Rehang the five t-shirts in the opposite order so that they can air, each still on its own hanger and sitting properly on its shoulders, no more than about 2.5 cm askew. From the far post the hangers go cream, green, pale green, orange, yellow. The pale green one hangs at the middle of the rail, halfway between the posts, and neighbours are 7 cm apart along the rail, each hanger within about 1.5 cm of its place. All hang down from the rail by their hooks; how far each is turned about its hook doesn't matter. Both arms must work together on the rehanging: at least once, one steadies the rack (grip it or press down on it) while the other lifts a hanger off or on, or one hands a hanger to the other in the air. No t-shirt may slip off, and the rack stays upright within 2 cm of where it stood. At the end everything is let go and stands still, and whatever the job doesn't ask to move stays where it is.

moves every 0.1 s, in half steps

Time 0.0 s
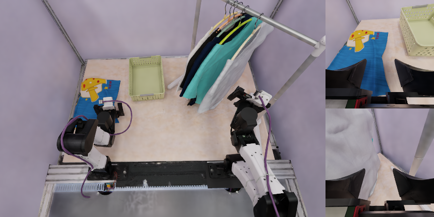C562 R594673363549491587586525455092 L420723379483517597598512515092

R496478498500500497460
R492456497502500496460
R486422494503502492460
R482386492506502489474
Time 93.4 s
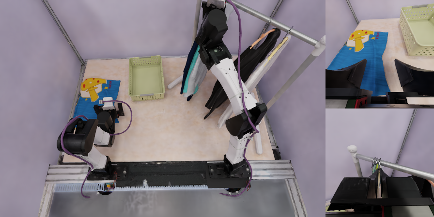C562 R553604419538475589591494460005 L420723379483517597598512515092

R488502508500492497495
R488502508500492497495
R488502508500492497495
R488502508500492497495
R488502508500492497495
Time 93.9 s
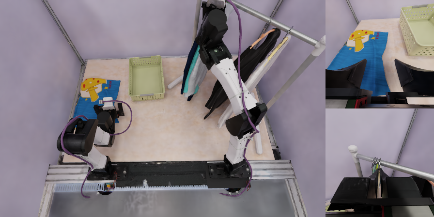C562 R553604419537475589592494461005 L420723379483517597598512515092

R490502507501494499495
R493502504
R494502503
hold
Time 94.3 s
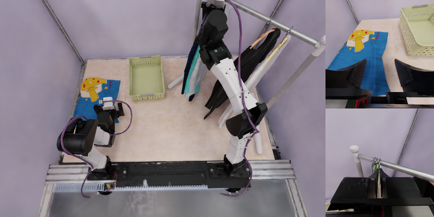C562 R553604420535474590593494463005 L420723379483517597598512515092

hold
hold
R501502501500500500514 L500500500500500500476
R501502501500500500514 L500500500500500500476
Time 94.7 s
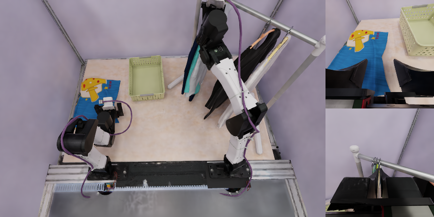C562 R552605421534475590593493463011 L420723379483517597598512515077

R500502500500500500512 L500500500500500500482
R503486495
R508470488510502505500
R512466487511504506500
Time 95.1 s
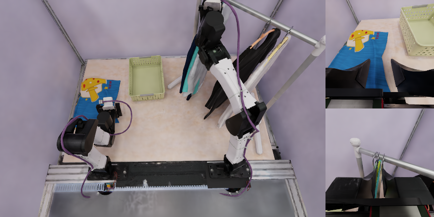C562 R551609422533478592593490464018 L420723379483517597598512515068

R512466487510504505500
R503466468510504505500 L501478501500502500500
R497466449510504505500 L505456503500506500500
R483466432510502502500 L511428506500510500500
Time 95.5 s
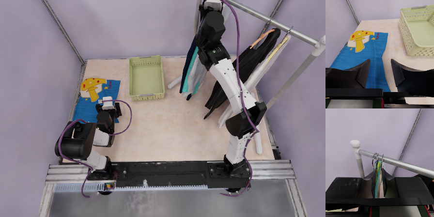C562 R551608420534477591593492464018 L420719379483516597598512515068

R469466418511502498500 L513410512500514500500
R476460425511504498500 L512436511494512500500
R477464451519506494500 L516454509487518501500
R479472479520508490500 L524466508480526502500
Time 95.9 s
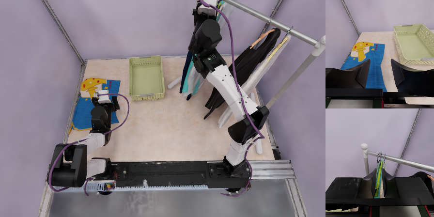C562 R544604412532471590593494465018 L422704382489511599599510510068

R476486497519508486500 L528458513483530502500
R483494523516506485500 L540442518489538499500
R491510551511504488500 L550444520490548501500
R502516562503504489500 L557460522489554499500
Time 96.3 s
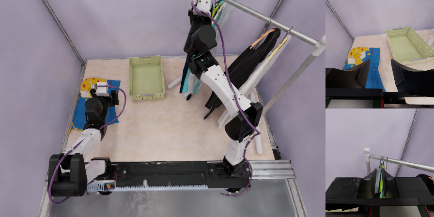C562 R541603415533462587592494462018 L427694385505513599599509494068

R511508560502502490500 L561466523489558499500
R515492535502500493500 L565474522492560500500
R509486513502498493500 L568484522492562500500
R500488503500496494500 L567486521493562498500
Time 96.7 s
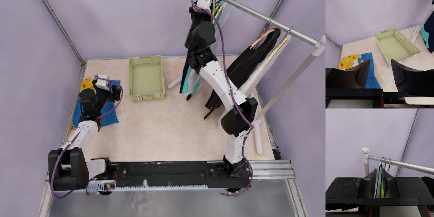C562 R543604421534461585592493461018 L435689389530516594595507469068

R496494501497498494500 L565484519495562497500
R496496501497498494500 L564482521497560497500
R496496501 L563482519497560497500
R497500503 L561486518497560497500
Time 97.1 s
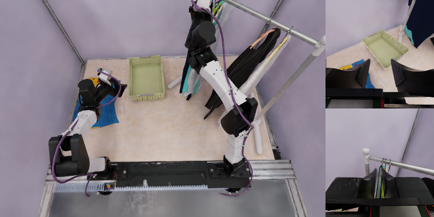C562 R543603421533460586592493462018 L444687394554516583583504445068

R497500503 L555490513496556498500
L544494507497546500500
L535498501497538500500
L530498500497532500500
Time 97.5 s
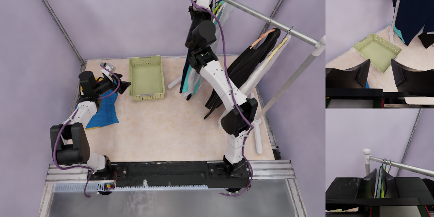C562 R543603421532460586592491462018 L450686396569516570571503429068

R499504501 L525498501497530500500
R499504501 L524500503496526498500
L524500500496526498500
L524502500496526498500
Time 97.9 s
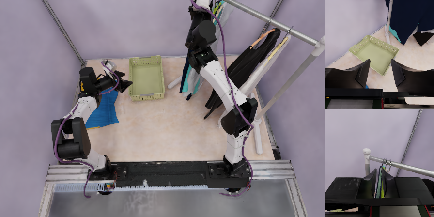C562 R543603421531460586592490462018 L453686397576516563563503422068

R501504501 L524500500496524498500
L520502498496520498500
L516502494496514498500
L513502494497510500500
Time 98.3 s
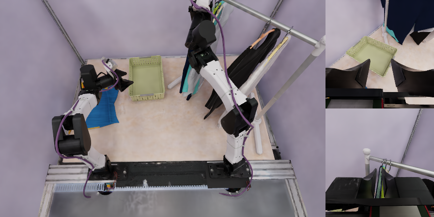C562 R543603421531460586592490462018 L454686398580516558558502419068

L510500493497508500500
L509500495497508500500
L507500496497508500500
L507500496497506500500
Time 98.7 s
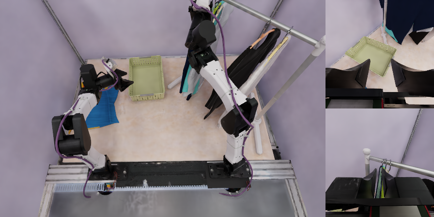C562 R543603421531460586592490462018 L455685398581516556557502418068

L506504497
L503504497
hold
hold
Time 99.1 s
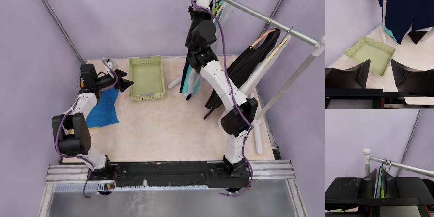C562 R543603421532460586592491462018 L455686397582517555556501417068

hold
hold
hold
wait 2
R503500500501496501500
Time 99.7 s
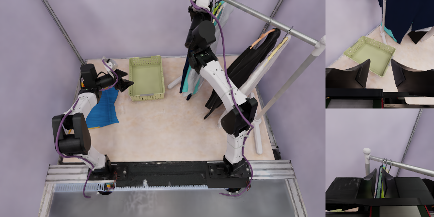C562 R543604421531460586592490462018 L455686397582517555556501417068

R503502500500494500500
R506500500500492500500
R509488495503490503500
R512478489505488503500
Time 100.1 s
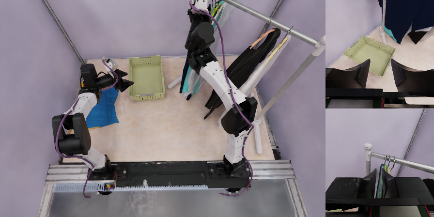C562 R542608424529462588593488464018 L455686397582517555556501417068

R511474485505488503500
R512470481505488503500
R514462477507488505500
R514462474507488505500
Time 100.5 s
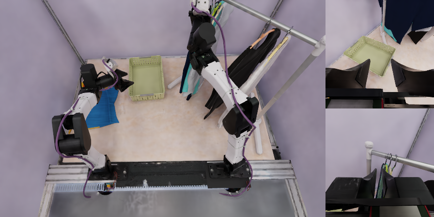C562 R543609425526462589594488468018 L455686397582517555556501417068

R516462475507488505500
R514464477504490504500
R511466479504490504500
R511470482504492504500
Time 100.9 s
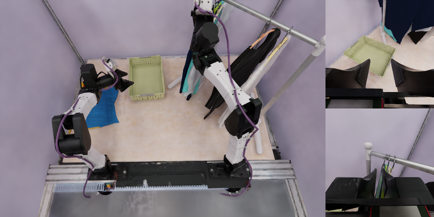C562 R544609424523462590595489471018 L455686397582517555556501417068

R511470485504494504500
R513470488505494503500
R513470491505496503500
R513468494505496503500
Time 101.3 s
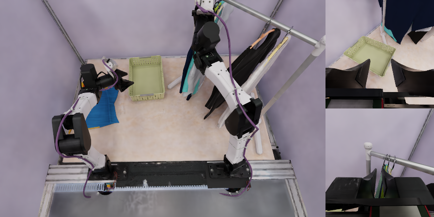C562 R544609425522462590595489472018 L455686397582517555556501417068

R513470496504496504500
R511470498504496504500
R513470502504498504500
R511470501
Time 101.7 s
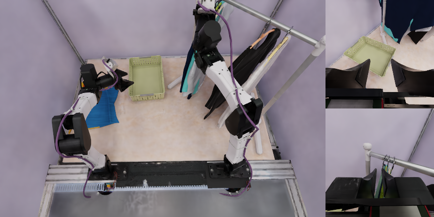C562 R545608426521462590596489473018 L455686397582516555556501417068

R510474499
R509476498
R509476495
R509476495
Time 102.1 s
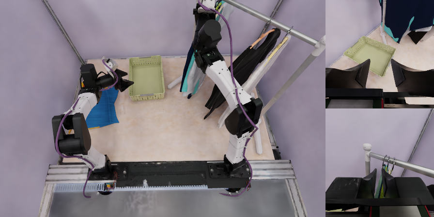C562 R545608426521462590596489473018 L455686397582516555556501417068

R507476496
R507478496
R507480496
R504488496
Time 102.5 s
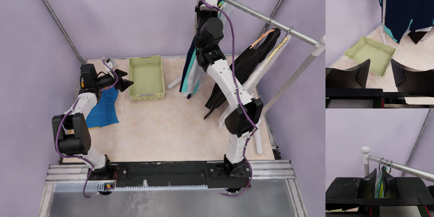C562 R546605426522461590596491473018 L455686397582516555556501417068

R497496497
hold
hold
hold
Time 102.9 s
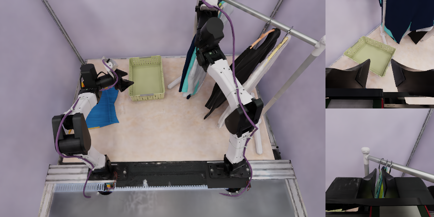C562 R546605426521461589596491473018 L455686397582516555556501417068

hold
R499500499500500500482
R499500499500500500482
R501500499500500500489
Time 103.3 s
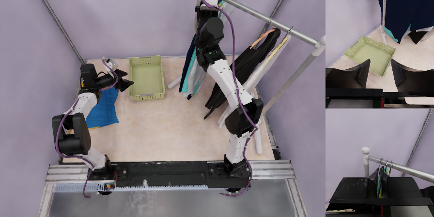C562 R546605426521461589596491473006 L455686397582516555556501417068

R501500499500500500494
R501500499500500500494
R501500499500500500494
R501498499500506500494
R503496497500512500494
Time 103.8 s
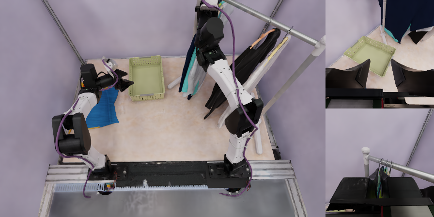C562 R546605426522461589596491473006 L455686397582516555556501417068

R503494497500520500494
R506492497501524499494
R504496499500526497494
R507496496500528497494
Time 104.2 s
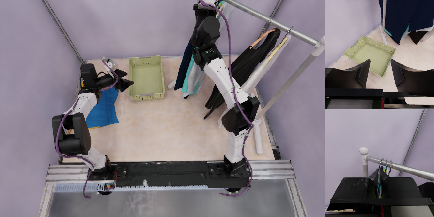C562 R546605426530461587593491465006 L455686397582516555556501417068

R509498495501528499495
R509498495501528499495
R509494492501526499495
R508490491501522499495
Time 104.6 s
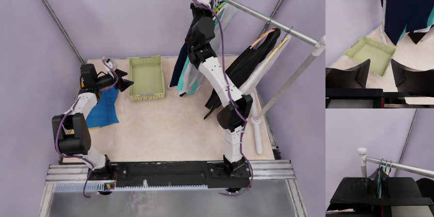C562 R546605426539461584589491455006 L455686397582516555556501417068

R504480486500514497495
R500472482501506499495
R494462478501498499495
R487452477503490497495
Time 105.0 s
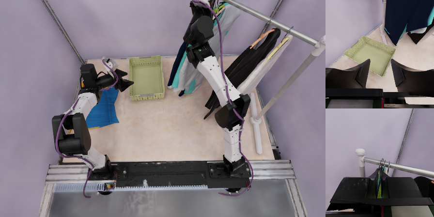C562 R547603425542462582587491452006 L455686397582516555556501417068

R479446470503486497495
R475442466503482497495
R471444462506484497495
R474444459508486500495
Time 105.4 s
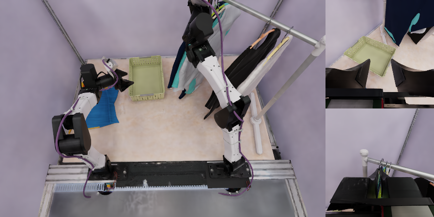C562 R544602424538464585588488455006 L455686397582516555556501417068

R480444456511488501495
R486440454513490502495
R483440451511490501495
R479438446511490501495
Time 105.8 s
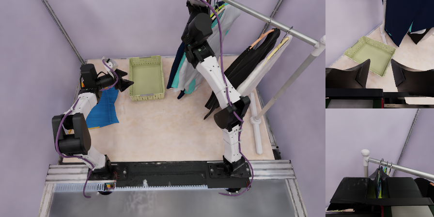C562 R542602424538464586589488456006 L455686397582516555556501417068

R479440446511492501495
R483444451511492501495
R490446456510494502495
R494450460510494502495
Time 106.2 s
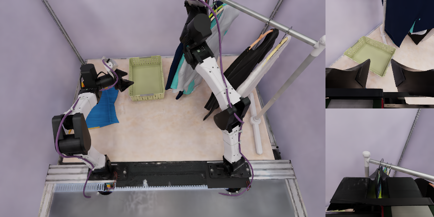C562 R540600421536464586590488457006 L455686397582516555556501417068

R498454464510496502495
R499456466508496500495
R499454466508496500495
R500458467508496500495
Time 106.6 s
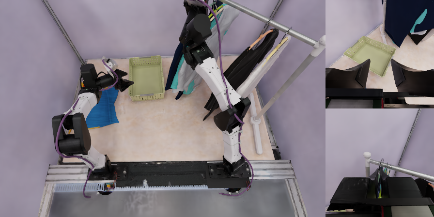C562 R539598420535463586590489459006 L455686397582516555556501417068

R504464475508498500495
R514474485507500502495
R516486497
R510496505
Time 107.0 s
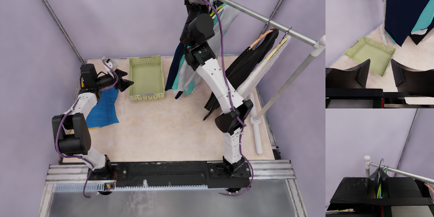C562 R539594416534461586591490459006 L455686397582516555556501417068

R502502509
R500502508
R500502508
R498504507
